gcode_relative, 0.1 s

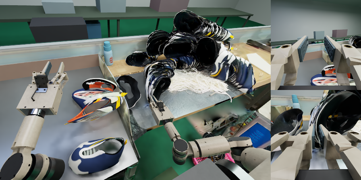R 564 -385 85, 97 -19 -15, -19 -98 2, 8. L 625 40 353, 94 -31 14, -31 -95 -4, 33. Base. Head -26 45. Camera 164 -25 631, 63 -37 -69, -43 -90 9

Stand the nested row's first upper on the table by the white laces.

T1 G91 G1 X-4.0 Y-1.5 Z1.3 A0.0 B0.0 C0.0 S0.0
T2 G91 G1 X0.0 Y0.0 Z0.0 A0.0 B0.0 C0.0 S33.8
